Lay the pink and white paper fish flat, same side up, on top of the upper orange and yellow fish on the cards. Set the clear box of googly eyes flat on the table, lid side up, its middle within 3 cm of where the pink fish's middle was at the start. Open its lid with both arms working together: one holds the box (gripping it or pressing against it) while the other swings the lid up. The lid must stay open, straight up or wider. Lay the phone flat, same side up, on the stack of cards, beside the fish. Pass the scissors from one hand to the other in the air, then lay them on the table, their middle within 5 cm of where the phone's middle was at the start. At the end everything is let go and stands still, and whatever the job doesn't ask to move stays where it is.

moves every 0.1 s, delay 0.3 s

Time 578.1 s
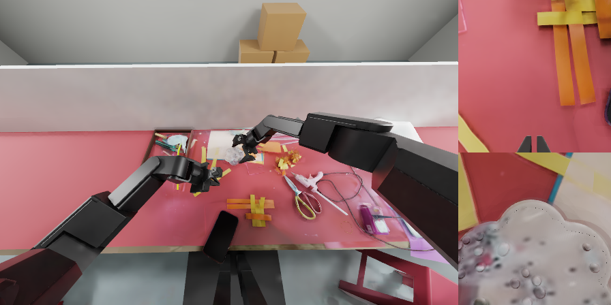C561 R510645327438576482470498595096e586562300 L490625285564577494492499400003e401589241

R524494472499517507500 L505503500500502499500
R523495472500516506500 L516511501499507498500
R523495473500516506500 L526518502499511498500
R512494480499509504500 L521516505498507499500
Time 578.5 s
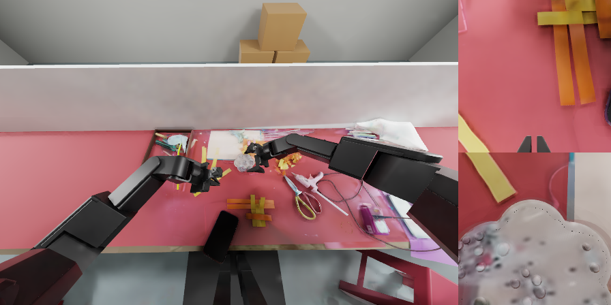C561 R522645318429571500497497600096e607567284 L490625285564577494491500400003e402590242

R508496485499506504500 L520517503497507499500
R505496491501508506500 L522522502498510499500
R512498489501510505500 L529525505497511499500
R510502486499505502500 L521515503497507499500
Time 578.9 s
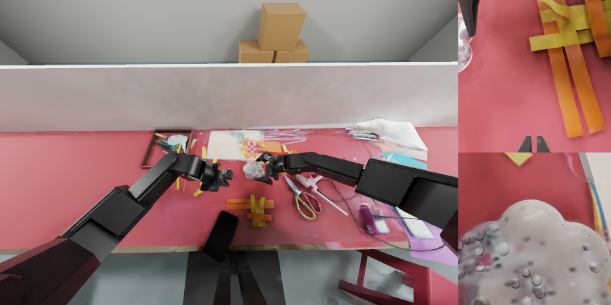C561 R532646309427567513517499598096e619569269 L500629285566574486478501403003e410594248

R503504492500502504500 L517517504498505500500e514497522
R499504500502502507500 L516520502498506500500e512495524
R502510498501503505500 L516521502498507501500
R502512497501502502500 L514514502499504500500
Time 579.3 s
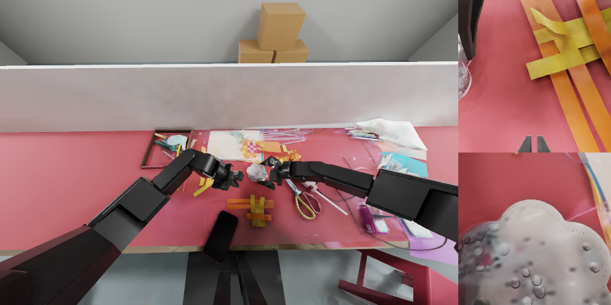C561 R535646306425563521527500596096e623569263 L510635286566571476465501406003e420597256

R499509500 L512510499
R497507502501499502500 L507512501e504493514
R495507502 L507511502498500501500e503492516
R493507500 L502510502499502502500
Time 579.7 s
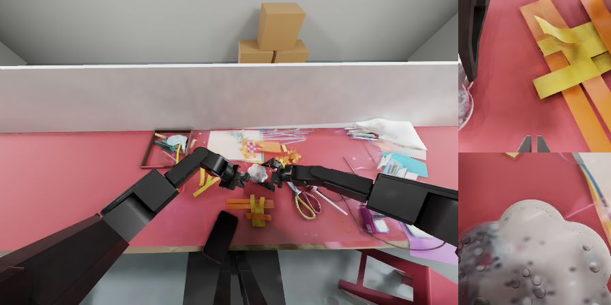C561 R537649305422558525531500595096e623570261 L516641286565570471458501409003e425596263

R491506500 L501510502
R492506500500499501500 L503507501
R492506500 L505506501
R492506499 L504508501e504496508
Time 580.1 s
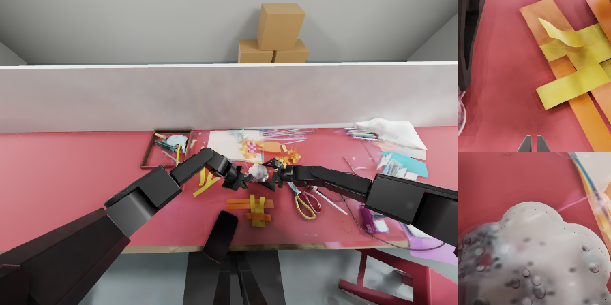C561 R538650306421556526531500595096e623571261 L519644286564570469457500410003e427594267

R492507498 L504508502e504495509
R492506498 L500506502
R493505498 L498504502
R493504497 L499503501
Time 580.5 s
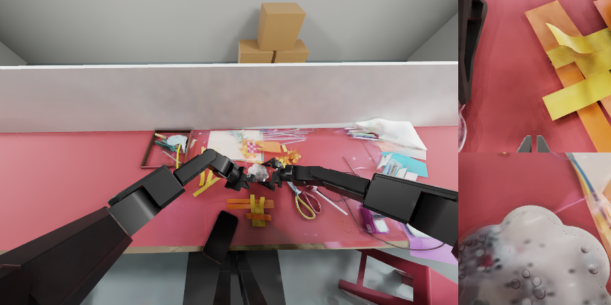C561 R538650306421555526531500595096e622571261 L522645286565570469457500410003e428594268

R493505497 L499503500
R493504497 L499503501
R493504497 L499502501
R494504497 L499502501
R495503497
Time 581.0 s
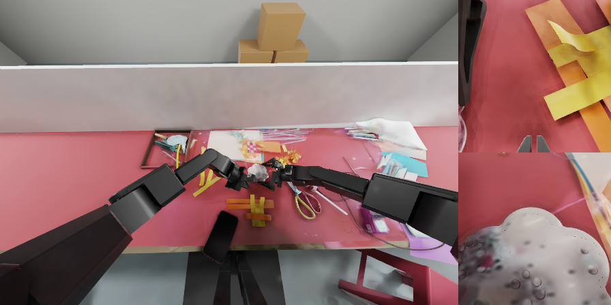C561 R537651307421555526531500595096e622572262 L522646286564570469457500410003e429594269

R497501497
R499500498
R499500498
R499500498
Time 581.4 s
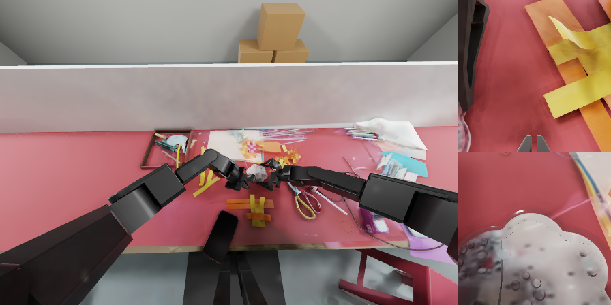C561 R536652306420555526531500595096e621573262 L522647287564570469457499410003e429594269

R499500498
R499500498500500500514 L501501501
R499500498500500500506 L501502503
L503506506
R501497502 L504508509501501501500
R501497503 L503506506
R502497502 L503505506
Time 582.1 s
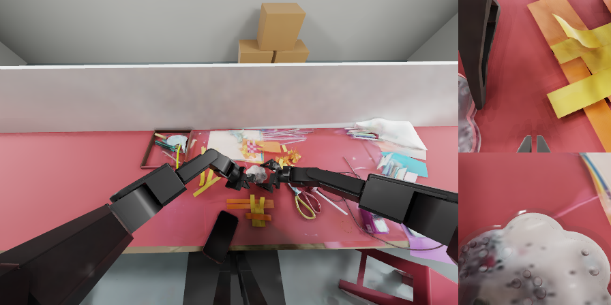C561 R536653305420555525530500595099e621573262 L522648287564570469457500410003e430593270

R503497502 L502506505
R504497501 L502506505
R504497501 L503504504
R507497500 L502503504
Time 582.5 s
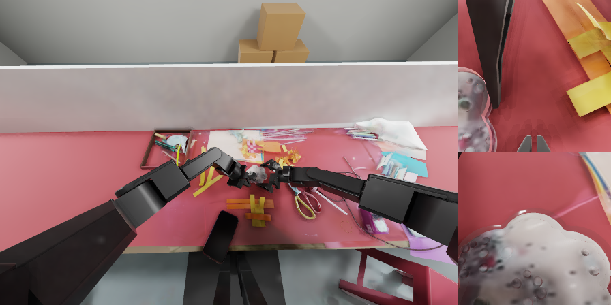C561 R536653305420555525530500595099e621573262 L524650290564571469456500410003e432592273

R510497500 L501503504
R511498499 L500501503
R511498500
R511498501
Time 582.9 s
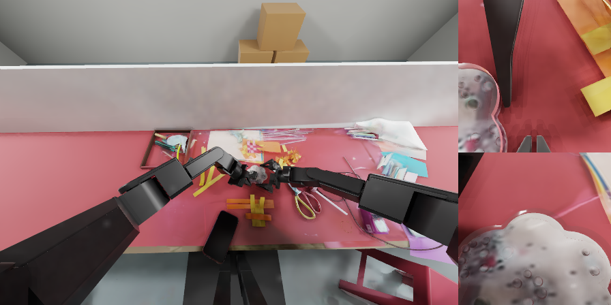C561 R536653305420555525530500595100e621573262 L525652292563571469456500410003e434592275

R511498501
R511498501
R511498501
R509498502
R505498503
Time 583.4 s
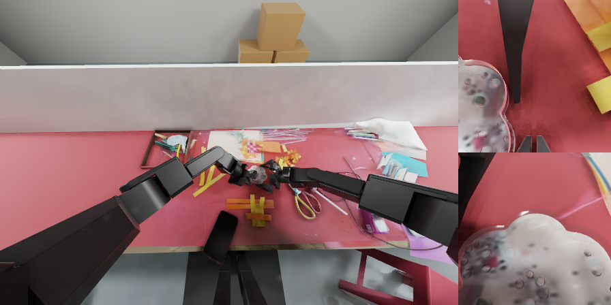C561 R536652304420554525530501595100e621573262 L525652293563571469456500410003e435592275

R501498503
R501498502
R501498502
R501498502
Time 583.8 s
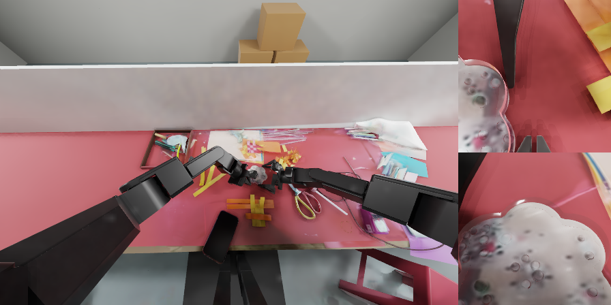C561 R538653304420555525530500595100e622572261 L525652293563571469456500410003e435592275

R501498502
R500498501
R501499501
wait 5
R499499501
R498499501
R497499501
R496499500
R495499500
R495499500
R495499501
R495499500
R495499500
R495500500
R495499500
R495499500
R497499500
R497499500
R496499501
R496500501
R495499501
R493499501
R493499501
R493499501
R492499501
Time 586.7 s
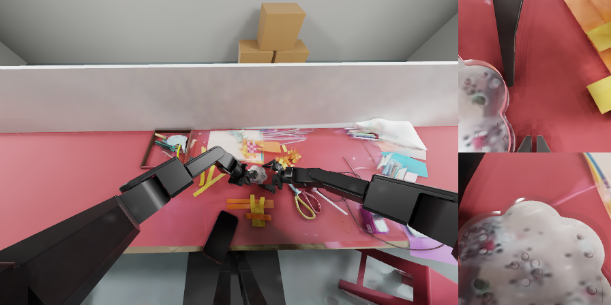C561 R538653304421556525530500595100e622572261 L525652293563571469456500410003e435592275

R493499501
R493499501
R493499501
R493499501
R493499501
R493499501
R493499501
R492499501
R492498501
R492497501
R491497501
R491497501
R492497502
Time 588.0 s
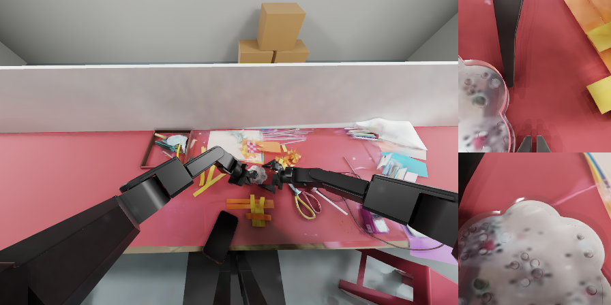C561 R538653304421556525530500595100e622572261 L525652293563571469456500410003e435592275

R492497501
R492497501
R492497502
R492497502
R492497502
R492497501
R492497502
R493497501
R493496501
R493495501
R493493501
R493491501
R494492501
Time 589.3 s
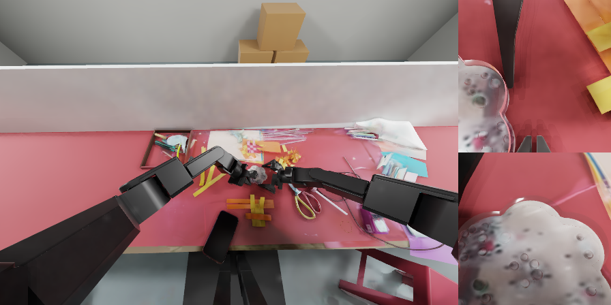C561 R538653304422557525530500595100e622572261 L525652293563571469456500410003e435592275

R496495502
R497497503
R498498503
R497497503
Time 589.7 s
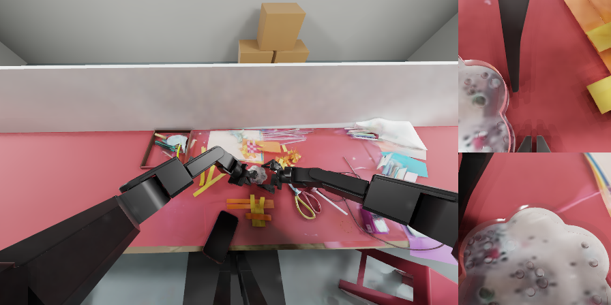C561 R537652304421557525530500595100e622572261 L525652293563571469456500410003e435592275

R497497502
R497497503
R497497503
R497498503
R498499501
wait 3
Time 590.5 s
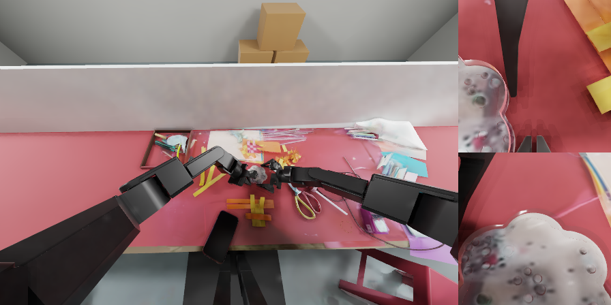C561 R536651305421556525530500595100e622572261 L525652293563571469456500410003e435592275

hold
R501500500
R502501499
R503502499
R502502499
R502502498
R502501498
R501501498
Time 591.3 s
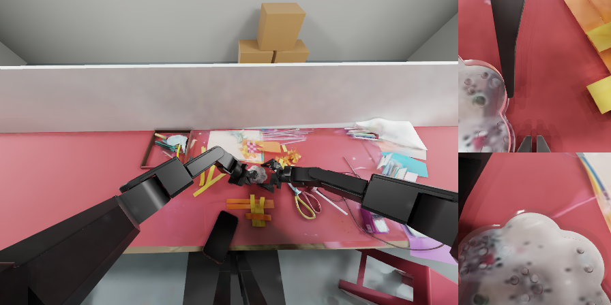C561 R537651305421555525530500595100e622572261 L525652293563571469456500410003e435592275

R501501498
R501501498
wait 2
L501500501
L503499504
L504500506
L505499509
L506499511
L505500511
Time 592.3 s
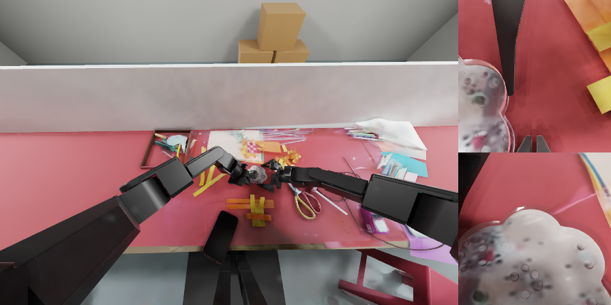C561 R537652305421556525531500595100e622572261 L525652293564571469456499410003e435591276

L504500509
L504500510
L504499509
R499498499 L503499508
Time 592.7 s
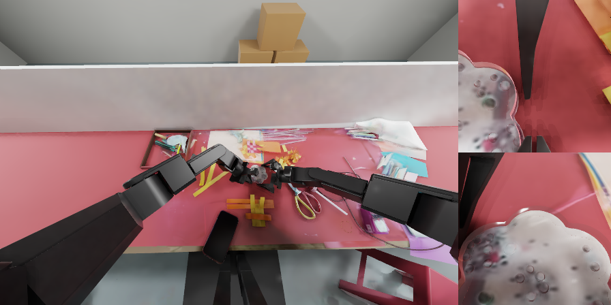C561 R537652305421556526531500595100e622572261 L526652295564570468456499410003e437591278

L502499508
R499498499 L502499508
R499498499 L499497510
R499498499 L495494510
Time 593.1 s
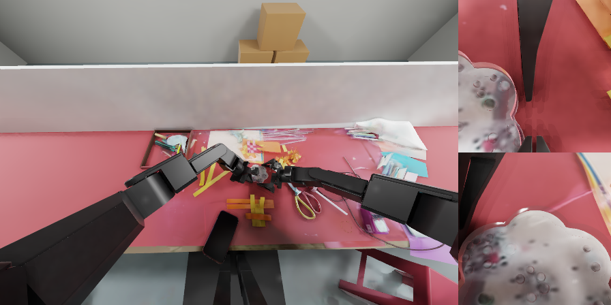C561 R538652305421556526531500595101e622572262 L527652295564570467456498410003e438590278

R499498499 L495492508
R499498499 L497489508
R499498499 L498488508
L500486508
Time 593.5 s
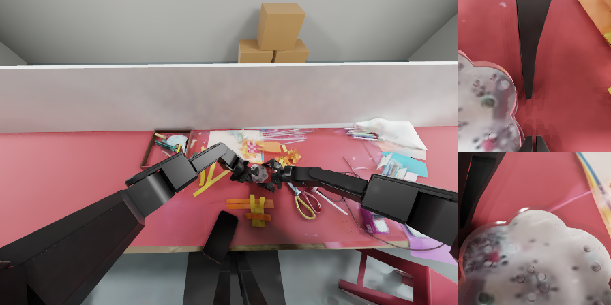C561 R538652306421556526531500595101e622572262 L527652296562571467455498411002e438590279

L501485507
L502484507
L502487507
L502490506
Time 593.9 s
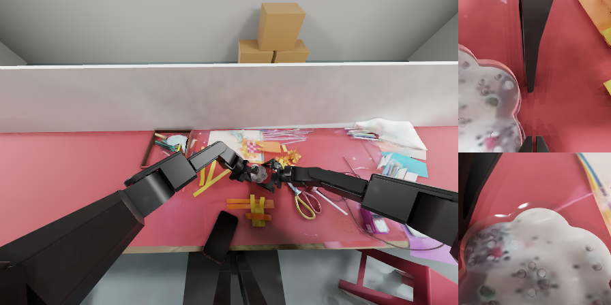C561 R537652305421556526531500595101e622572262 L526651296561572467455497411002e437590279

L501493506
L502492506
L501493506
L501493506
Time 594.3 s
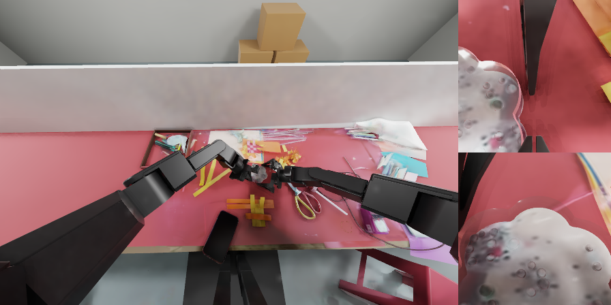C561 R537652305421556526531500595101e622572262 L526649296561572467455497411002e437590279

L501494505
L501494505
L501495504
L501496504
L501496504
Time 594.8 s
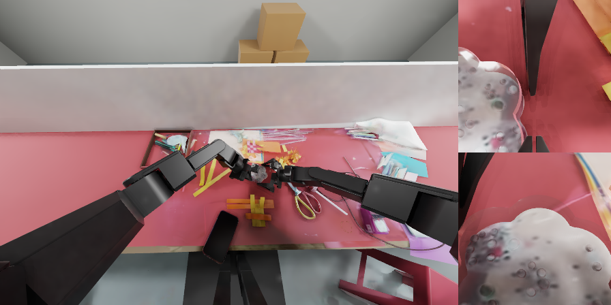C561 R537652306421556526531499595101e622572262 L526648297562572467455498411002e437590279

L501496504
R499499499500500500495 L502494505
R499499499500500500495 L502492505
R499499499500499501492 L503487506
R498499498500499501492 L504483508
R500501498499500500492 L506480511
R500502497499500500495 L507477513e500490512
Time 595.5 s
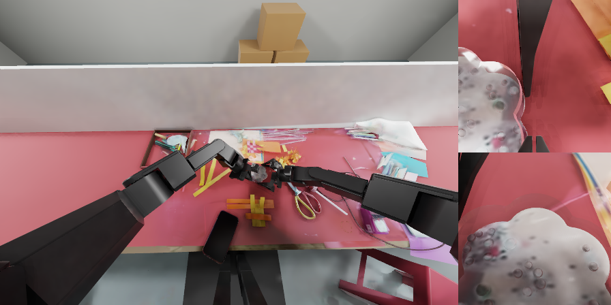C561 R537652306421556526531499595096e622572262 L526647297562572467455497411002e437590279

R500502497499500500506 L511475516e503487516
R500502497 L511475518503500499500
R498503495 L512478520
R498503494 L514479521
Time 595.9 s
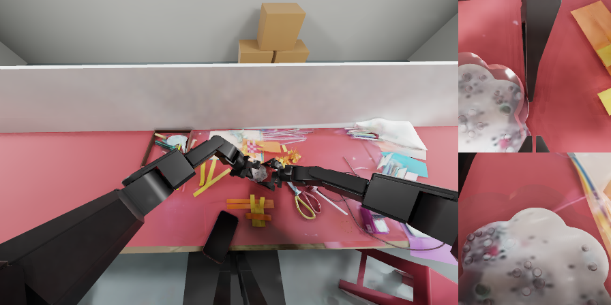C561 R538651307421555527532498595096e622571262 L527641299562571466456496410002e437588281

R497502494 L515480523
R496501493499498501506 L514486523e513483520
R495501493 L510494519e511483519
R496500495 L504501516500500503500
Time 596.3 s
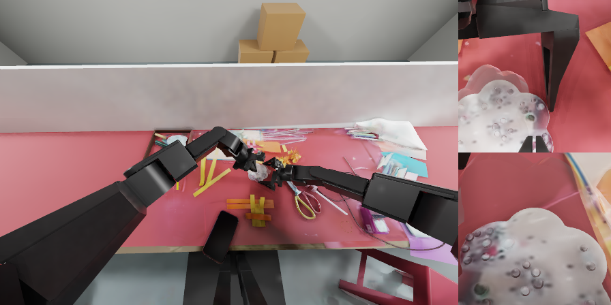C561 R539651307422556528532498595098e622571262 L530634304563570467455499411002e439585285

R498500500500501500514 L502505509
L501506506499500503500
R501500500 L501505502
R504501501 L501505499
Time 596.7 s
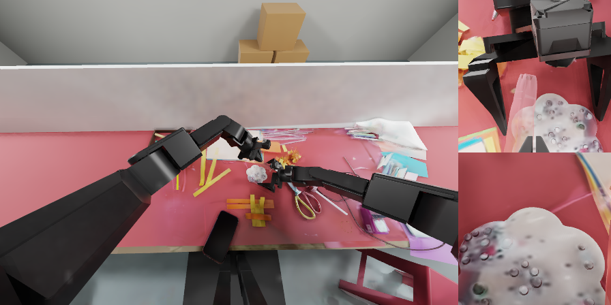C561 R538651305421555525530500595099e622571262 L535628312565569470457501410002e442579292

R511499499 L500505497e502493506
R517498497 L500505497e501492507
R524495496 L497504498500502502500
R534493498500501497500 L497505499
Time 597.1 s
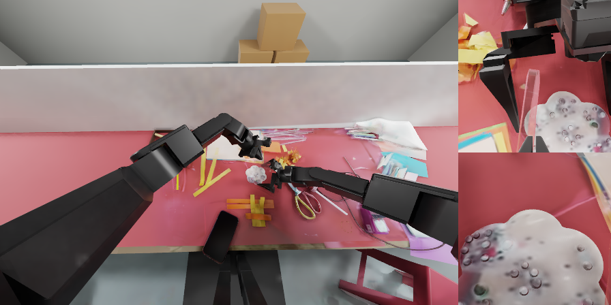C561 R537651305420555525530500595100e622571261 L536629314565570470458501409002e444578293

R536489500500501497500 L500506502
R533484502500502497500 L503507506
R528482503 L507506510
R526482503 L512505510
